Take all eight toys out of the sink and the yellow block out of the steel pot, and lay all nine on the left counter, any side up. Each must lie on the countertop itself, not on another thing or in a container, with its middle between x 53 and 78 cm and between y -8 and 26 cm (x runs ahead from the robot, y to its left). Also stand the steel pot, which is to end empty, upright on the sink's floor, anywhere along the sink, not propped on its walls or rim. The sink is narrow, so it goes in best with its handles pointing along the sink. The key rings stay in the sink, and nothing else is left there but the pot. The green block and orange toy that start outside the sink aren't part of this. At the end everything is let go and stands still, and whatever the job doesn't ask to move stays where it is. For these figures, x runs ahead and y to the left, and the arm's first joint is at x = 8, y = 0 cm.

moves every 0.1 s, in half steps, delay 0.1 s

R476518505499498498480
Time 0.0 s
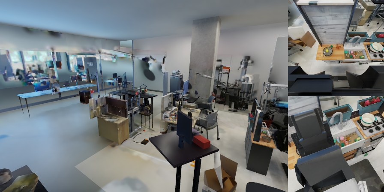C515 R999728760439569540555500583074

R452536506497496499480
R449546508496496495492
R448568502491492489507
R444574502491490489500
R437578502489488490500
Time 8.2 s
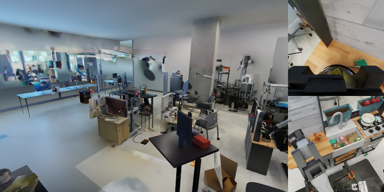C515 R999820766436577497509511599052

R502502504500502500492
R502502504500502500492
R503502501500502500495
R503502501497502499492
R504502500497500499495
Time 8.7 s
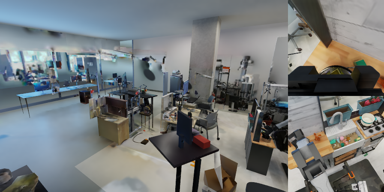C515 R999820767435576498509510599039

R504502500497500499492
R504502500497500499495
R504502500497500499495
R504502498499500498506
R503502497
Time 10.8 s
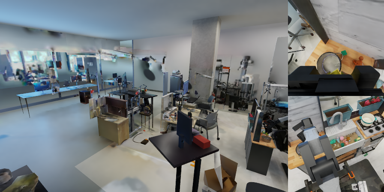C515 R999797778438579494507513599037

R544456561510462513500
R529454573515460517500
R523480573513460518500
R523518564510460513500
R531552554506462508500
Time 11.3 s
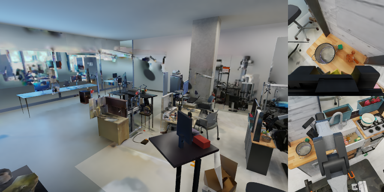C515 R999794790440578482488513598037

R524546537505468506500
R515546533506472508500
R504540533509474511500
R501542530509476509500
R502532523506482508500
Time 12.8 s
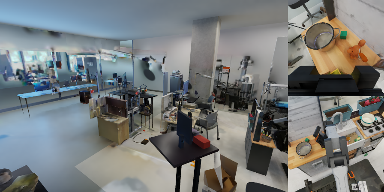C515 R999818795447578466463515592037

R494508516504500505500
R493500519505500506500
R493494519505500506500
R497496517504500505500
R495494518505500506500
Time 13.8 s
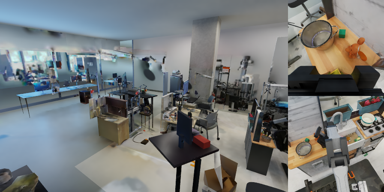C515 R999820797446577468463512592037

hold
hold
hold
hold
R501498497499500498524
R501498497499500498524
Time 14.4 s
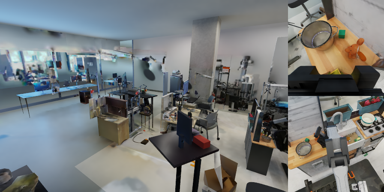C515 R999820798445577468463512592042

R499498498500500500515
hold
hold
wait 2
R494470505503504501500
R487440515506508504500
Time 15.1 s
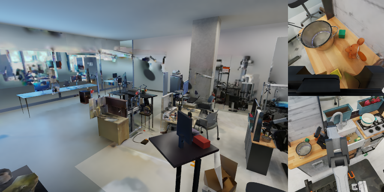C515 R999820797446577467463513592062

R485414520508518503500
R480390529511526504500
R493388547513538499500
R511404559511546495500
R532444565507552490500
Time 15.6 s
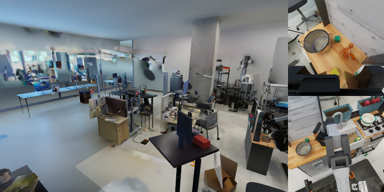C515 R999808800441577477473508596062

R550478571505556487500
R563498579505560487500
R564502581505562487500
R557496577506560489500
R551486578507560490500
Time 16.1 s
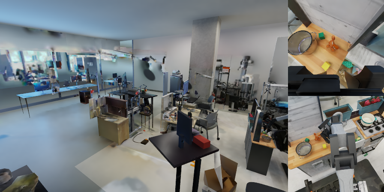C515 R999808812441581498504505600062

R552488575507558490500
R555492576506560489500
R560498578506560489500
R562504582506560489500
R559506585508556490500
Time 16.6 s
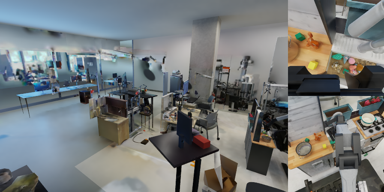C515 R999809824450585518537502593062

R555510582507550490500
R551520569505542491500
R547528553502534490500
R539530542500528491500
R530526537501522493500
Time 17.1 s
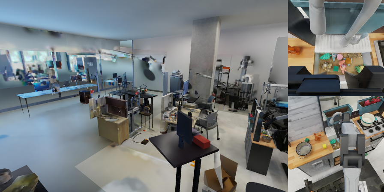C515 R999809836459585533558496581062

R526522532500520496500
R523518527500516496500
R519522522501514497500
R517528518501512497500
R516534515500510496500
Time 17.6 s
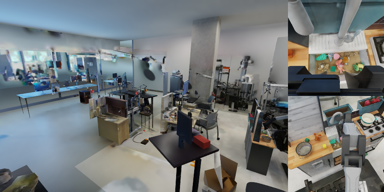C515 R999810840463586536563495577062

R514536516501510497500
R513528518501508497500
R512520517501508497500
R510514517504508498500
R511512515501508497500
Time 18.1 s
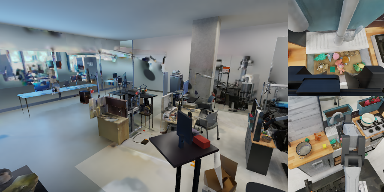C515 R999814840464586536564495577062

R512512512501508497500
R512512512501508497500
R512514508501506497500
R508512507
R504506505
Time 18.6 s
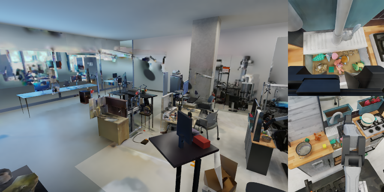C515 R999815841466586537566494575062

R497498503
R496494502
R496494502
R496496502
R496496500
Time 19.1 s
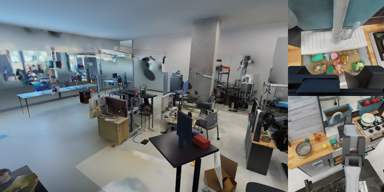C515 R999816842466586537567494574062

R498496501
R498496501
R498496501
R497496499
R497496499
R497496499
R497496499
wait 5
R499514503500498504495
R498530505499496507495
R499550507499494512500
R503572505497490517500
R507594506498486525500
R508606503498482529500
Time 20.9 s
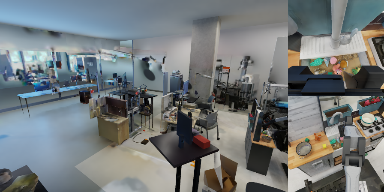C515 R999818847458580543566495575056

R511616491495480527500
R510620478492480521500
R505606472490482516500
R500582476492486510500
R493552490497490508500
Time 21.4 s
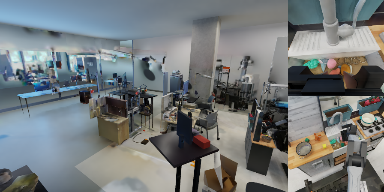C515 R999837848442572539560505580056

R495534503503494505500
R499526503
R503532497
R507542490
R508546488
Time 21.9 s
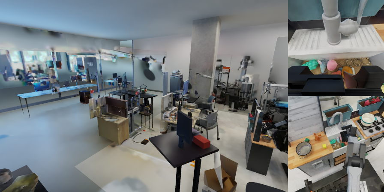C515 R999838850440569541559504581056

R508544488496496500500
R507538490
R506534493
R506532493
R509532491497498499500
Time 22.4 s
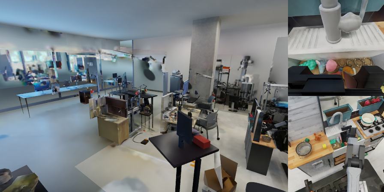C515 R999841851439568541559503581056

R510532489
R511532486
R511532486
R511532486
R511532486
R510528489
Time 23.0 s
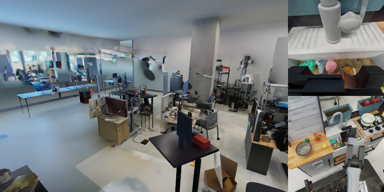C515 R999842850440568541558504581056

R507518492
R504506500
R503500503
R503498503
hold
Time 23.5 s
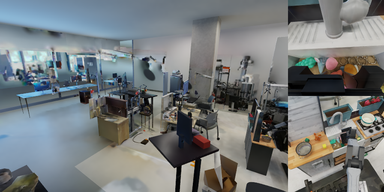C515 R999845849439569539558505581056

R500500500499500498495
R497500499499500498495
R497500499500500500492
R499502498500500500492
R498504496499500498492
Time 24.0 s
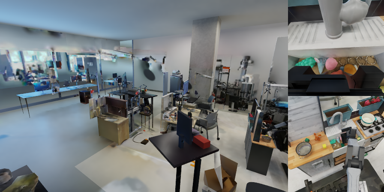C515 R999845849439569539558504582044

R498504496499500498492
R497502497500500500495
R499502498500500500492
R499502498499500498495
R498502496499500498495
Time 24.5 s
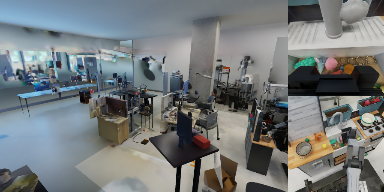C515 R999845849439569539557504582036

R497500499500500500506
R492468510503498501500
R485436525505496502500
R482412528506492499500
R477388532509490500500
R466354531513482500500
R462356537515484504500
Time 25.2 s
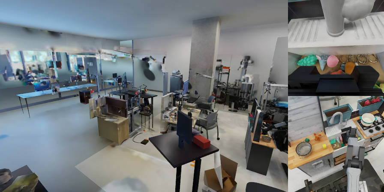C515 R999844847442574533556507583036

R461368544519488509500
R457354535519484507500
R444352488514474502500
R444368488512476503500
R424360464514470502500
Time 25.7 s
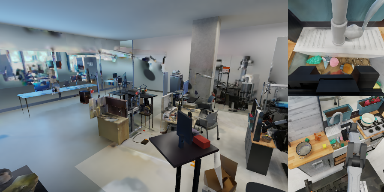C515 R999828847441575530548503588036

R427382446512468501500
R435406426505468497500
R439418425505468497500
R453430445504474500500
R455430446506474499500
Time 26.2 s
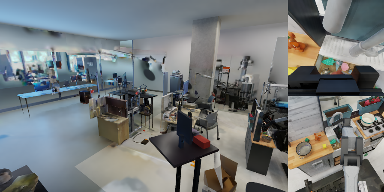C515 R999818834440577519531500595036

R454426442506474499500
R449420433505470497500
R452422447507474501500
R446422445510474502500
R452426438507472501500
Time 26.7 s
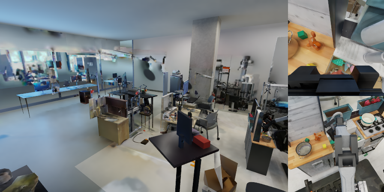C515 R999814822441580510516500599036

R452426430505470497500
R456432443506476499500
R452430443507474501500
R456430437506474499500
R454428429506472499500
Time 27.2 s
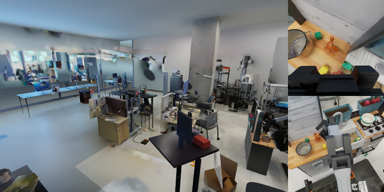C515 R999811810444583500501501600036

R457430445507476501500
R456430443507476501500
R456430439508474498500
R451424437509472500500
R450422455511478504500
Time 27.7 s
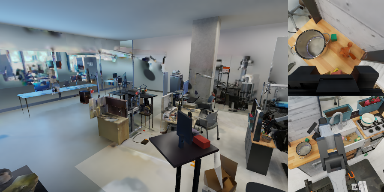C515 R999809793452587487483505598036

R442414456512478508500
R442408456512478508500
R442404450511476506500
R442408460513480509500
R439412458513480509500
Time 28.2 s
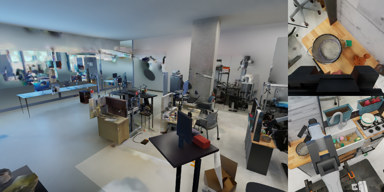C515 R999806782458589480470507595036

R444416451511480506500
R443416443511480506500
R448428454510484508500
R453436447507484506500
R454438442506484504500
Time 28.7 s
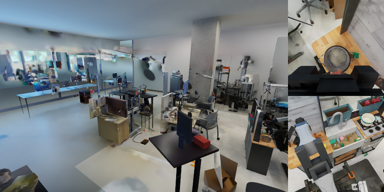C515 R999798768463590476457506590036

R447438438506484504500
R456456448506488504500
R463478438503490501500
R471492432501494497500
R468490425500496496500
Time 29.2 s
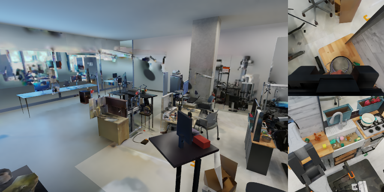C515 R999790757463590475448502586036

R472486438
R467488434
R466492430
R466496425
R475500437
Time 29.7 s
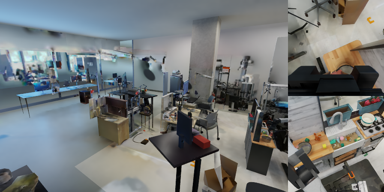C515 R999789745464590475446502584036

R484520446
R490538458498506496500
R497558460497506495500
R507574457498506490500
R519592465497504488500
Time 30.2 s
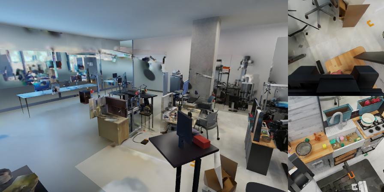C515 R999793736462589475446501584036

R524598465497504488500
R528596474497502488500
R527578481497504488500
R525566486498504490500
R520554486499504494500
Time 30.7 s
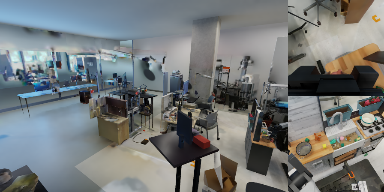C515 R999810732465590474447503584036

R518548487499502494500
R518540487499502494500
R517536488499502494500
R517534488499502494500
R517532488499502494500
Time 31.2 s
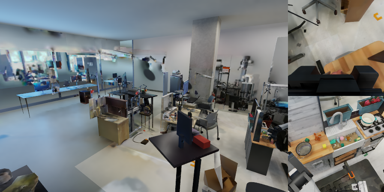C515 R999816732465590475447503585036

R518532487497502495500
R518532487497502495500
R518532487497502495500
R517530488497502495500
R517524488499502494500
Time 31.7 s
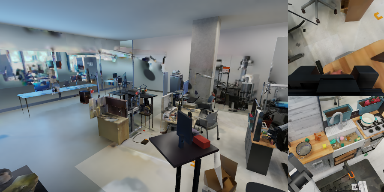C515 R999820732465590475447503585035

R515518489497502495500
R514514487
R512514488
R514514487
R512512488
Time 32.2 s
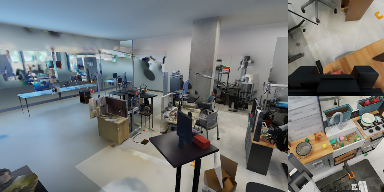C515 R999821732465590475447503585035

R510510489
R505502491
R502500495
hold
R496496502
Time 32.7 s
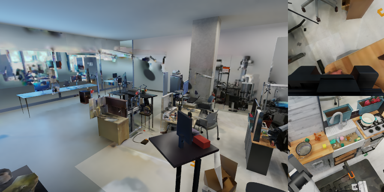C515 R999823730468591474448505585035

R496496502
R496496502
R496496502
R496496502
R496496502
R496496502
R498496501
R498496501
R498496501
R498496501
R498496501
R498496501
R498496501
hold
R498498501500500500525
R498498501500500500525
R498496501500500500514
R498496501
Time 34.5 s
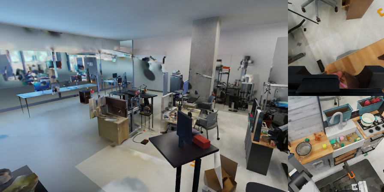C515 R999823730467591474448505585061

R498496501
hold
R498496501
R490468502502502504500
R484438503502504508500
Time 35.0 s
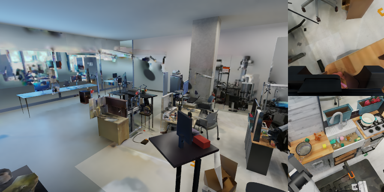C515 R999823730468591474448506585060

R485416505502508510500
R485394505503512512500
R492372510505520511500
R499364516506526508500
R517372543506534508500
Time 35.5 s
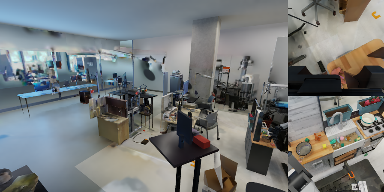C515 R999810731463590477452503588060

R534382568507540506500
R543420584507540506500
R544452601507542506500
R550476605505540502500
R542488573504530498500
